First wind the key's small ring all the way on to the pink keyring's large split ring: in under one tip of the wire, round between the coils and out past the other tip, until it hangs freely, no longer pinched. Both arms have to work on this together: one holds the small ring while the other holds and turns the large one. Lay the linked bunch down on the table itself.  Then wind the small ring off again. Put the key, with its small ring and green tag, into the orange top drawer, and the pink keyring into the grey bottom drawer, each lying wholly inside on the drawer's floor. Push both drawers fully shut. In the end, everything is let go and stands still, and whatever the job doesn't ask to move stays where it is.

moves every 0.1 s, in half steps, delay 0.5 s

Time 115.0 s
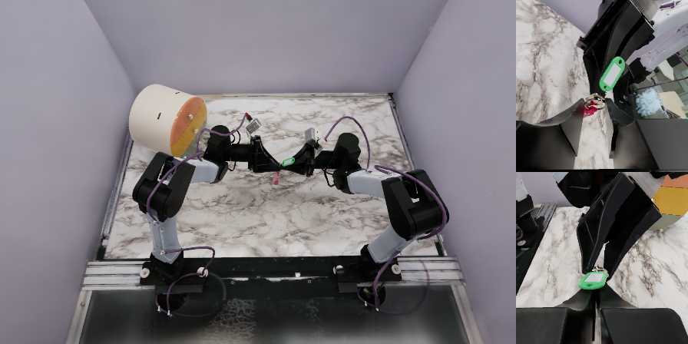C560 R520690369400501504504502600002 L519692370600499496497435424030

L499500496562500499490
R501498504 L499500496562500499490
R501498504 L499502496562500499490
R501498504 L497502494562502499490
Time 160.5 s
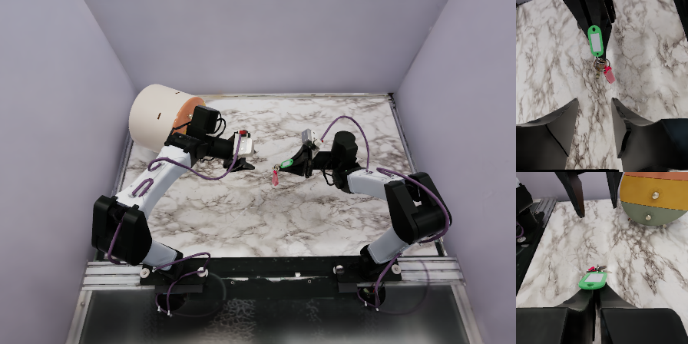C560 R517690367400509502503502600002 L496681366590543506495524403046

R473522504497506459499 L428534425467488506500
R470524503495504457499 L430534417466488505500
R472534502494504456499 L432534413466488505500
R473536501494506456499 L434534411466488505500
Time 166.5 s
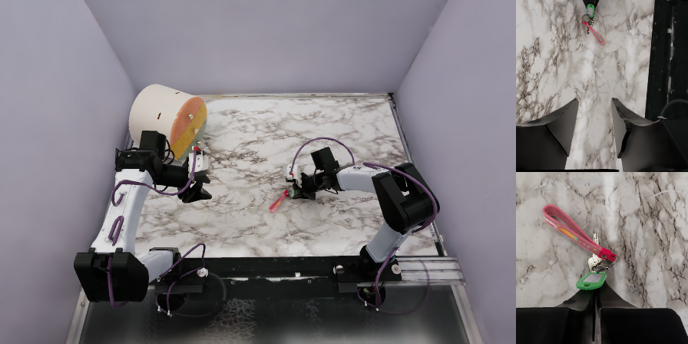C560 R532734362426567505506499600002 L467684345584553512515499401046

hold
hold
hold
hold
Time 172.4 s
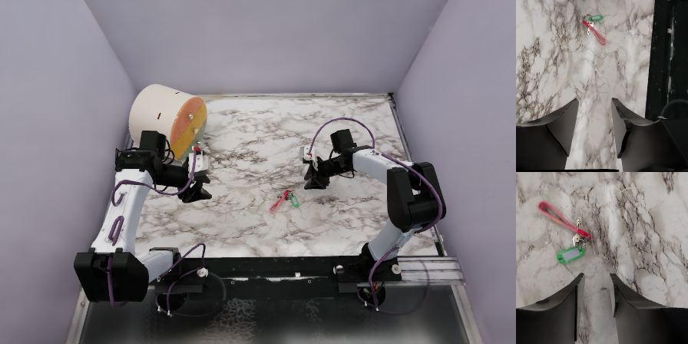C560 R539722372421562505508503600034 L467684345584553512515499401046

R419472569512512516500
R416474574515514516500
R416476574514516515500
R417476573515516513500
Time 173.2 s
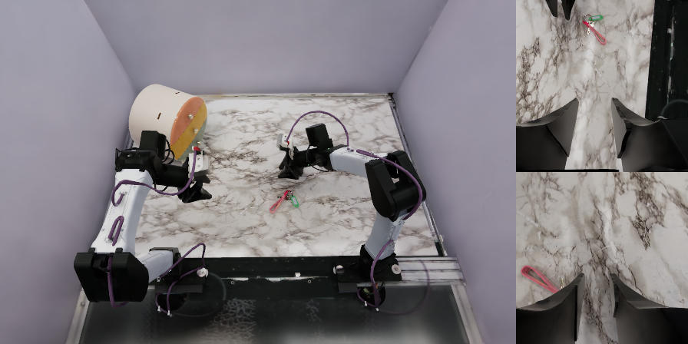C560 R517720382414550510515505599034 L467684345584553512515499401046

R409476573517518517500
R407474574517520517500
R405474571517520517500
R403474570517520517500
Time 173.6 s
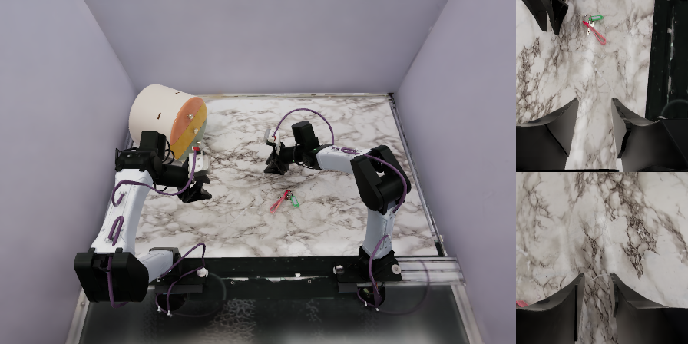C560 R504720387412546514518505598034 L467684345584553512515499401046

R403474570517520517500
R429474559517518515500
R431476558514518515500
R428476557514518515500
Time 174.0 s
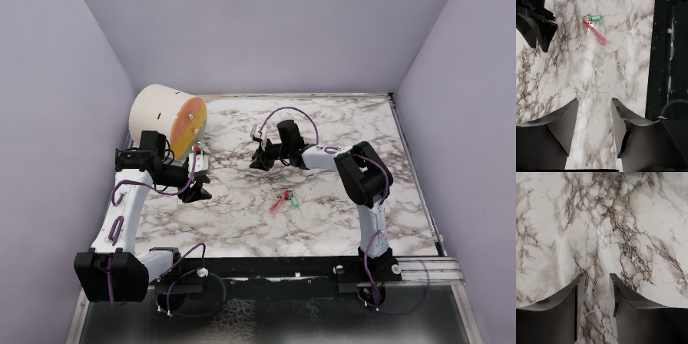C560 R491721393411541518522505597034 L467684345584553512515499401046

R413474563517518517500
R426478553515516516500
R434480543514514515500
R444476542512514513500
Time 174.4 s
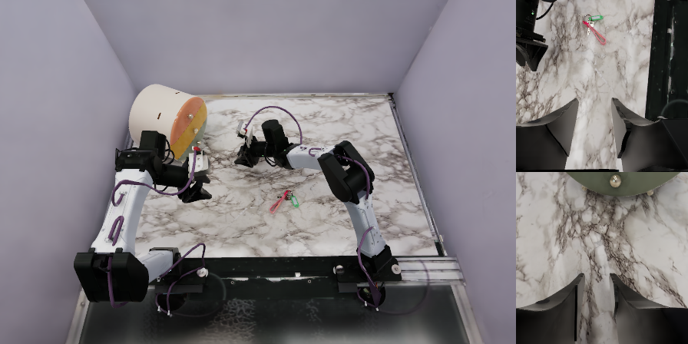C560 R479722397410537521525505597035 L467684345584553512515499401046

R446470548515516513500
R454470544514516512500
R459474539512514510500
R465478533512512510500
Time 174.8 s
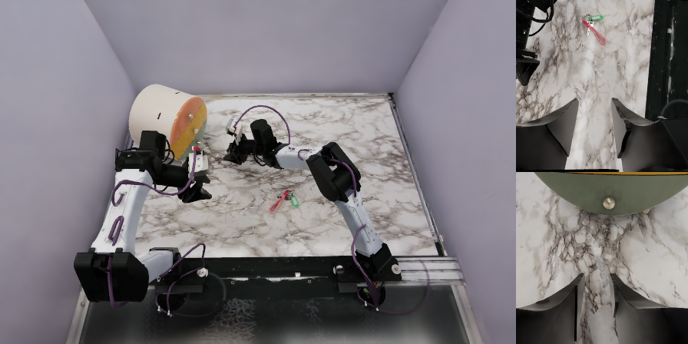C560 R469724401409533525528505596035 L467684345584553512515499401046

R471480533511512509500
R475480532511512509500
R474480530511512509500
R472478529511512509500
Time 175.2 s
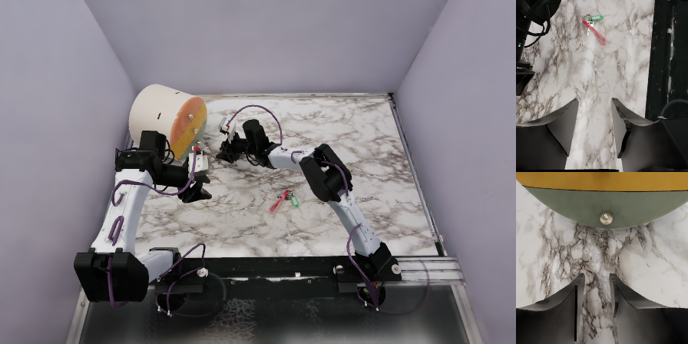C560 R462723405409530528530504595035 L467684345584553512515499401046

R475478526511510509500
R482478525510510507500
R489478524510510507500
R492478524511510506500
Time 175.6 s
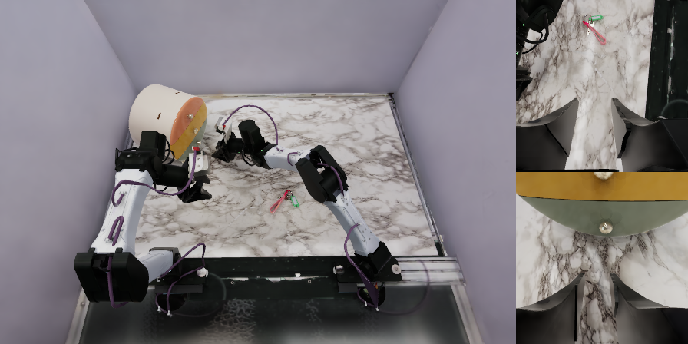C560 R459723406409529529531504595035 L467684345584553512515499401046

R492478524511510506500
R492478524511510506500
R492478521511508506500
R493480515508504506500
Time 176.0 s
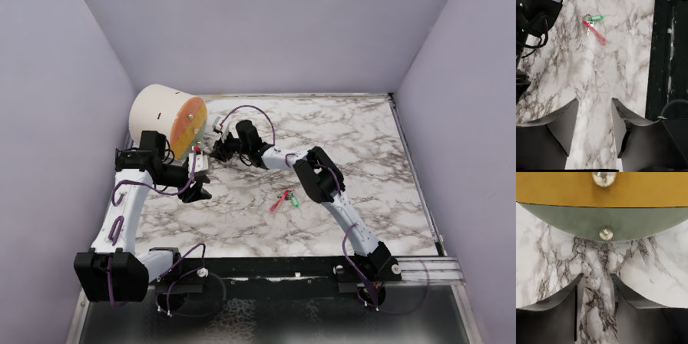C560 R457724406408528529532504595035 L467684345584553512515499401046

R496486507506502503500
R497494503
hold
hold
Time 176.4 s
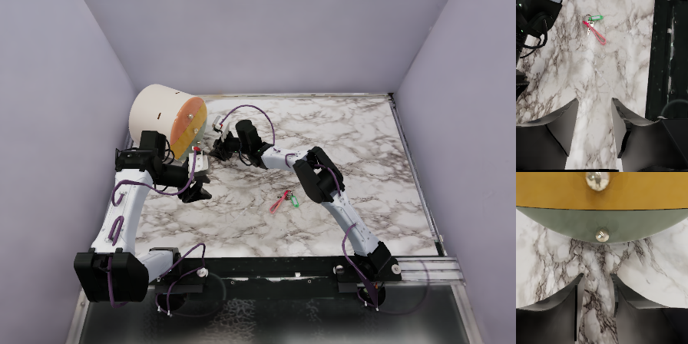C560 R457722408409526533535503594035 L467684345584553512515499401046

hold
hold
R484500504
R467500512500502500500
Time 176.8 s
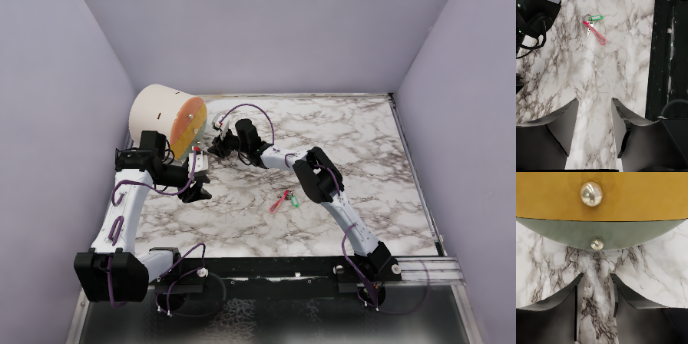C560 R456721410409524535536501593035 L467684345584553512515499401046

R457500516
R460510510496504496500
R470520506490504493500
R486524502490506493500
R493524504490504493500
R496524504490504493500
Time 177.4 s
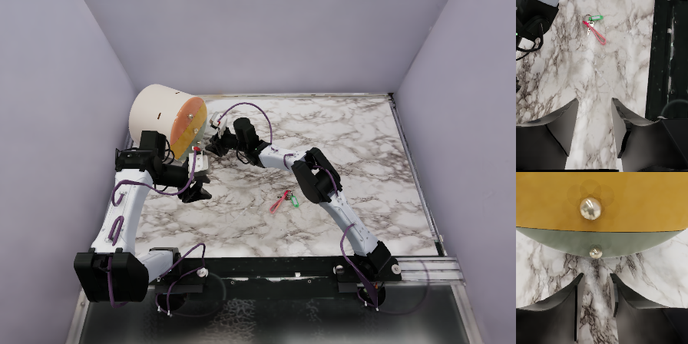C560 R451718412409520535536499593035 L467684345584553512515499401046

R493518507492504494500
R489518505492502494500
R489518503490502493500
R487520501490502493500
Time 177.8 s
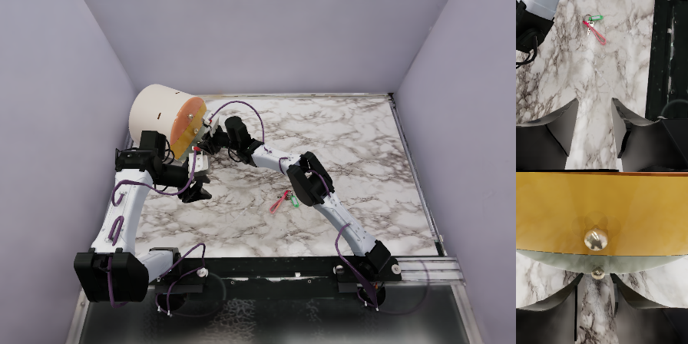C560 R447718413409520536537498593035 L467684345584553512515499401046

R494522500490502493500
R499522496490502495500
R502520493490500495500
R500518492490500495500
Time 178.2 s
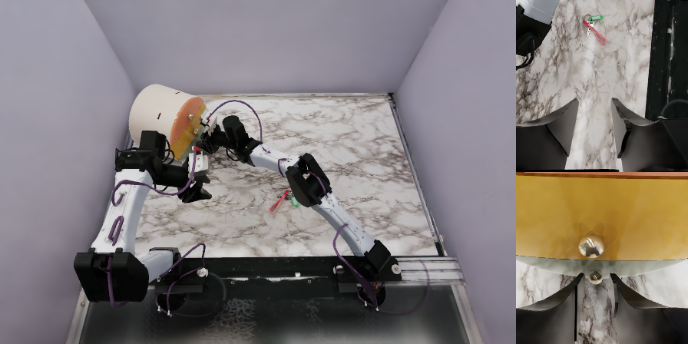C560 R444718414409520537537498593035 L467684345584553512515499401046

R502518493493500496500
R502516493493500496500
R502514496494500497500
R503512497494500497500
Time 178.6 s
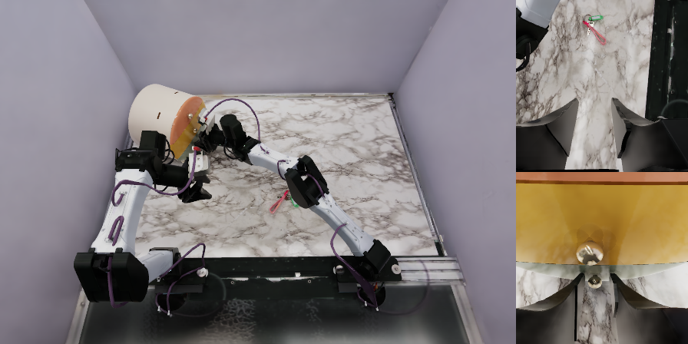C560 R443718415410521537538498593035 L467684345584553512515499401046

R503510500
R503506500
hold
R500494503
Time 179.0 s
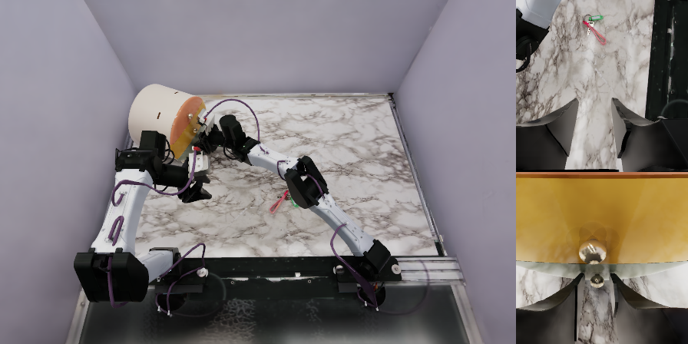C560 R443719414410523537538500593035 L467684345584553512515499401046

R500494503
R500494503
R500494503
R499494501
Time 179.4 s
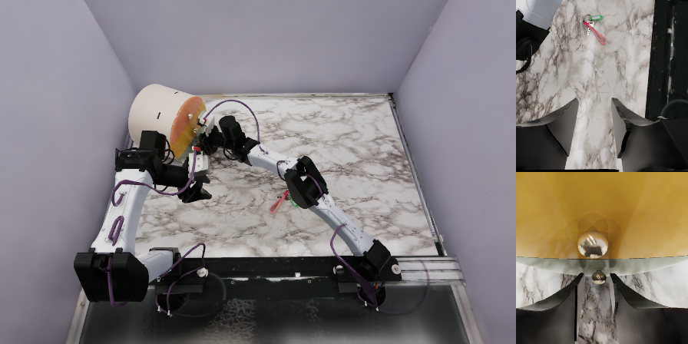C560 R443721414410525536538501593035 L467684345584553512515499401046

R500496500
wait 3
R501500501500500500494
R503500500500500500494
R503500500500500500488
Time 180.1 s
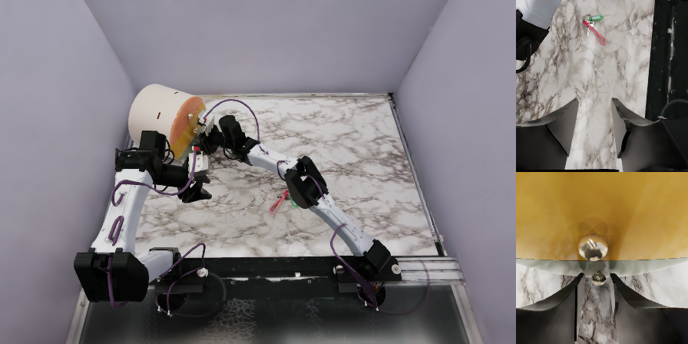C560 R443721414410524536538501593035 L467684345584553512515499401046

R501502499500500500488
R501500499500500500488
R501500501500500500488
R501500499500500500490
R501500499500500500494
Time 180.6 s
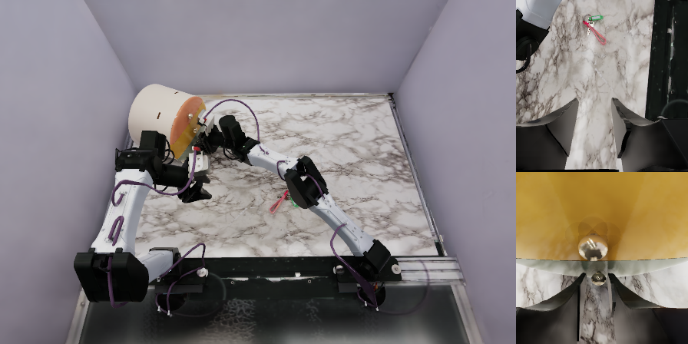C560 R443721414410524536538501593028 L467684345584553512515499401046

R500500497500500500494
R501500499499500499494
R501500499500500497504
hold
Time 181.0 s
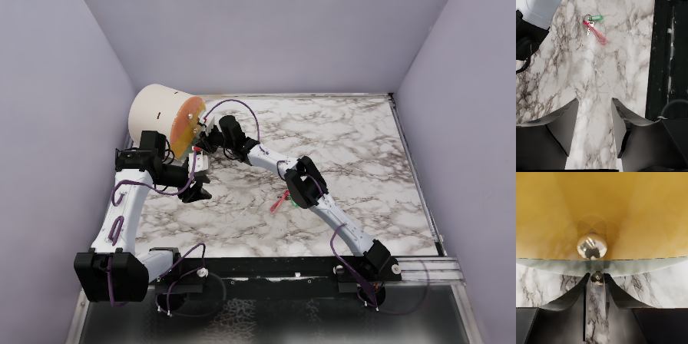C560 R443721414410524537538501593019 L467684345584553512515499401046

hold
hold
hold
R514500495
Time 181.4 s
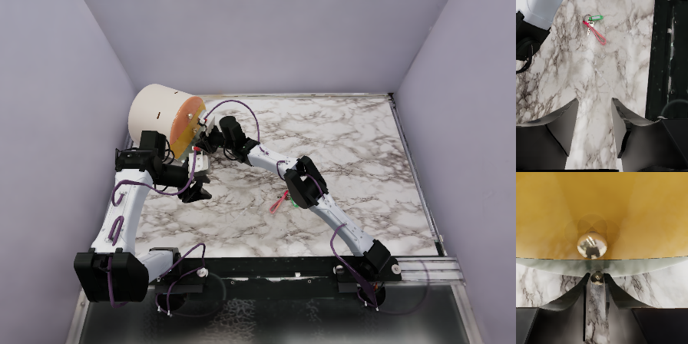C560 R443721414410523537538501592019 L467684345584553512515499401046

R524500491
R536500485
R536500483
R537498484
R537498484
R539498483
R539498483
R539498483
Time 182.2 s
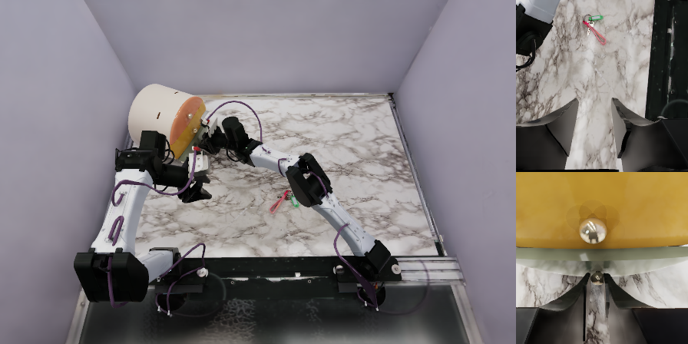C560 R448721412411525537539501592019 L467684345584553512515499401046

R537498484
R537496484
R537496484
R540496484
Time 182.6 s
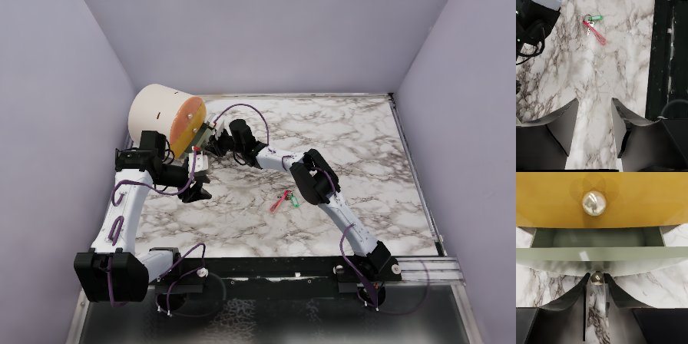C560 R454721409411526538539501592019 L467684345584553512515499401046

R540496484
R537496484
R531494487
R526494489
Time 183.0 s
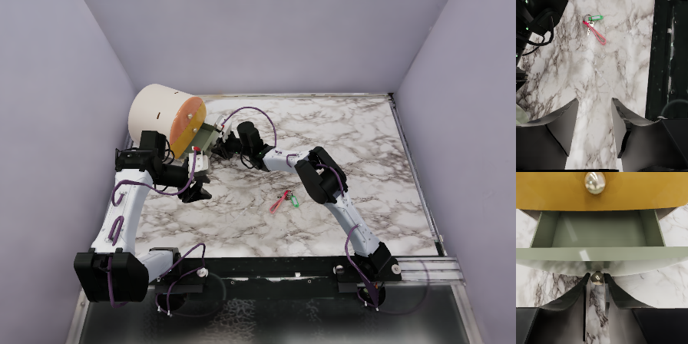C560 R460721407411526538539501592019 L467684345584553512515499401046

R516494493
R514494495
R514494495
R517494495
